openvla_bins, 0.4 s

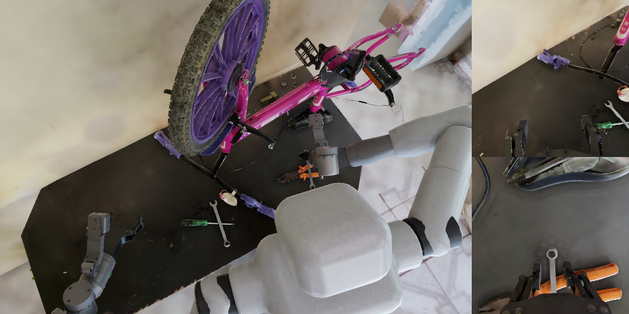R 256 -10 1227, -1 -8 100, 99 -12 0, 30. L -302 165 940, 11 -58 81, 99 9 -7, 72. Camera 1221, -3 -31 -95

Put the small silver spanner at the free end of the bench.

128 132 140 128 128 128 104 128 128 128 128 128 128 255
